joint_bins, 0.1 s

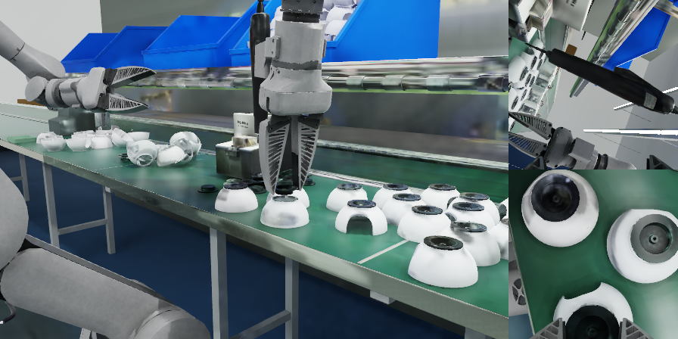R joints 36 -67 -139 -123 51 -49 34, 422 -246 63, 5 17 -98, 97 -26 0, 38. L joints 26 76 99 -73 -131 71 -64, 430 188 201, 30 -95 5, 38 17 91, 69. Camera -73 -722 224, 66 73 -20, 74 -67 -1

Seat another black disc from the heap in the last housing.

128 128 128 128 128 128 128 73 128 128 128 128 128 128 128 148
